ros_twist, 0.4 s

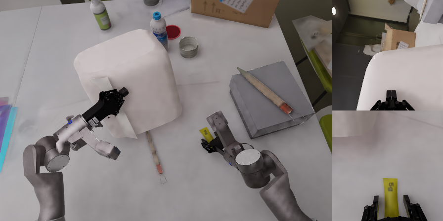R 439 -133 18, 61 29 -73, 42 -91 -1, 47. L 522 124 263, 63 -77 -1, -14 -10 -98, 0. Camera 149 -24 854, 45 5 -89, -7 -99 -9

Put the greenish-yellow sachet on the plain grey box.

right_twist: {linear: {x: 0.002, y: 0.001, z: -0.023}, angular: {x: 0.00, y: -0.01, z: 0.00}}
right_gripper: {position: 0.047}
left_twist: {linear: {x: 0.000, y: 0.000, z: 0.001}, angular: {x: 0.00, y: 0.00, z: 0.00}}
left_gripper: {position: 0.000}
